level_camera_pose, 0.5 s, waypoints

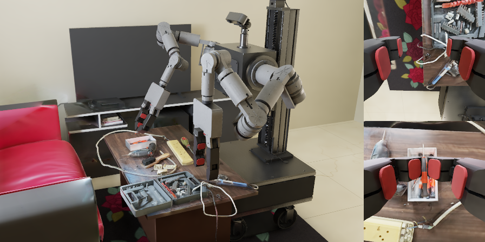R -243 782 1964, -45 87 -21, -42 0 91, 3. L 96 713 1369, -1 100 0, -31 0 95, 106. Camera 870, 0 34 94, 100 0 0
R439696741455587479458500591003 L524678592499600500469500595106

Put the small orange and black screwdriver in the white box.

R440696739455586477455500589000
